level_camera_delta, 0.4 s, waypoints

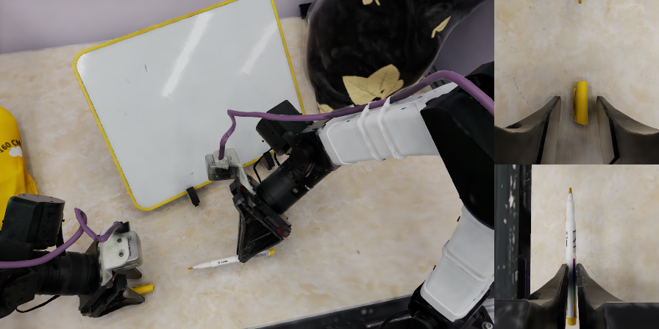R -6 663 296, -73 52 -45, -18 48 86, 9. L -170 697 252, 79 58 20, 25 -1 -97, 35. Camera 717, 0 82 57, 100 0 0

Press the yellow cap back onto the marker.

R501501500500500499491 L500501500500500500494
